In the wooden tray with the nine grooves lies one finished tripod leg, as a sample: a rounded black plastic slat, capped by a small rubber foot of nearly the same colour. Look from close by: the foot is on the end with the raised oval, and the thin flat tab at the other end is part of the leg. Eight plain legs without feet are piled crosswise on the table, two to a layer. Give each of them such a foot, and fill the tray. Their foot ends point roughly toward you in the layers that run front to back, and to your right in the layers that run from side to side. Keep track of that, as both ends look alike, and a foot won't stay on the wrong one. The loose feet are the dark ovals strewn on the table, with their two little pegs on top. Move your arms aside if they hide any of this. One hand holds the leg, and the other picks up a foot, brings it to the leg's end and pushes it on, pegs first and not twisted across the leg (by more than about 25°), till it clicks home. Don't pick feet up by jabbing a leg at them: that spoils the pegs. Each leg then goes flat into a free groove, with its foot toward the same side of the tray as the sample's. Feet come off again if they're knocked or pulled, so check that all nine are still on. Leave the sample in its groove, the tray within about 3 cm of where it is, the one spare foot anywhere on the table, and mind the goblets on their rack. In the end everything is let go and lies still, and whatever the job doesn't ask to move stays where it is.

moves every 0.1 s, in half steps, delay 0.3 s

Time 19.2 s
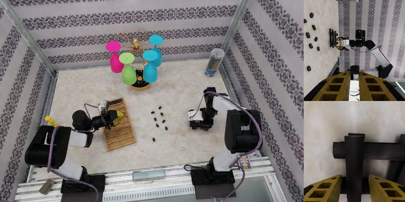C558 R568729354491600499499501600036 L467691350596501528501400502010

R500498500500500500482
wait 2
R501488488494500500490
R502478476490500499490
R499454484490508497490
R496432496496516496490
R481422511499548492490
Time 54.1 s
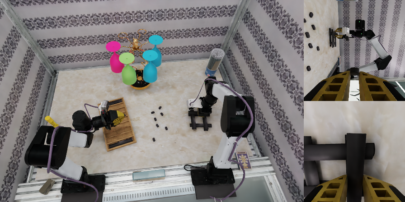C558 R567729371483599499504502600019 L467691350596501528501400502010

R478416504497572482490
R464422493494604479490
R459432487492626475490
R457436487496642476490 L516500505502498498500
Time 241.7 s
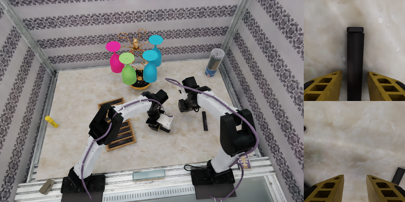C558 R546716374493596528597499525029 L510733354526596485453499412034

R500500500500500500508 L500500500500500500466
R502500500500500500508 L500500500500500500466
R502500500500500500505 L498500500500500500482
L498500500500500500482
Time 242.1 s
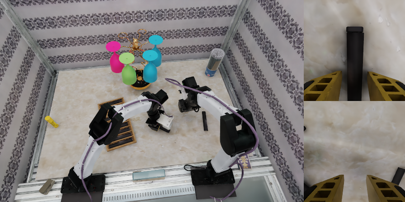C558 R546716374493596528597499525031 L510733354526596485452499412026

L500500498500500500482
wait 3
L496490498498500502490
L492482493
L492462503500496500490
L489444513504494496490
R486502503 L448434518504478496490
R471506506502500496500 L410426521504464496490
R427516508 L361426531504448496490
R387520513502502498500 L343432552508436495490
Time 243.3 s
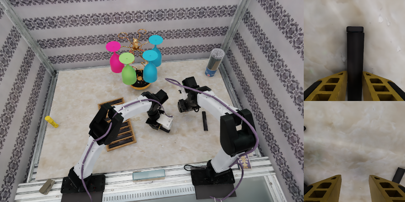C558 R546716374493596528597499525037 L510734353525596485452499412019

R354520519 L338444566511432493490
R344522524506508500500 L340456570508432495490
R350520524508512503500 L347460578510434495490
R358520525508512503500 L353460585510436495490
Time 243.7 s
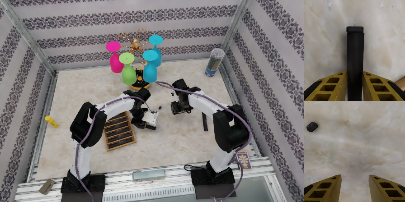C558 R534721372494597524596499529037 L486729354525596488474495403019

R394512520508512503500 L365464590514442495490
R426506518508512503500 L375466590516446495490
R467498513506512500500 L410480571514460497490
R487494511506510498500 L440492553510472497490
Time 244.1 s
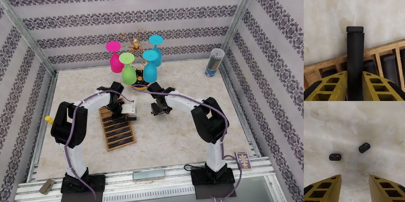C558 R508726374493597525595500530037 L459727365527596497509495401019

R499494510506508496500 L473500534508484497490
R501496508504506496500 L492506521504490496490
R499496508504504496500 L497506514502492498490
R499496508504504498500 L497504510502492498490
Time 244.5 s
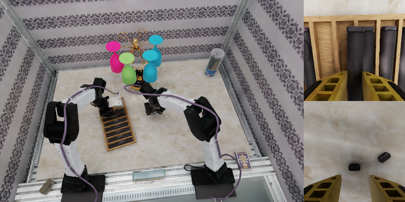C558 R501727375492596526596501528037 L444727373527596506528498404019

R500496506 L497500508502494498490
L497496510502494498490
L497494510502494498490
L497494510502494498490
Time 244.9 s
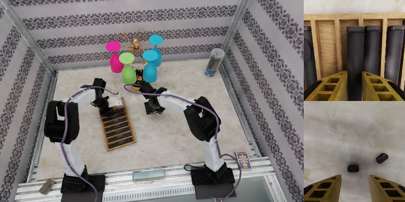C558 R502727376493596527597500526037 L444729374527596507529499404019

L497494510502494498490
L499494508502494498490
L500494506
L500494506
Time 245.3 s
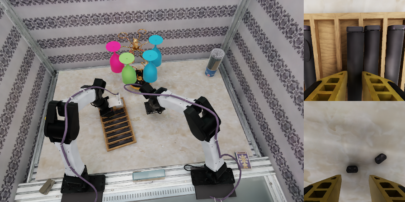C558 R502726376494596528597499525037 L444729374527596507529499404019

L500494504
L500496504
L500496504
L500496504
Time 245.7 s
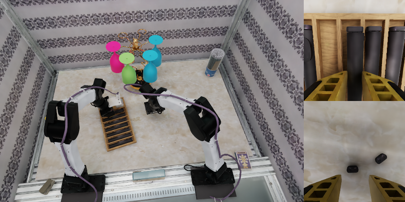C558 R502726376493596528597499525037 L444729374527596508531499405019

L500496502
L500496502
L500496502
L500496502
L502496502
L502496502
L502496502
L502496502
L504494504
L504494506
L503492510
L503492512
L503494510
L502498504
hold
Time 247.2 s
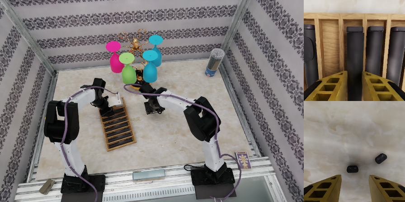C558 R502726376493596528597499525037 L443729375528596509532500405019

hold
L502500502498502500514
L502502500498502500513
L502504498496502500511
L501508492
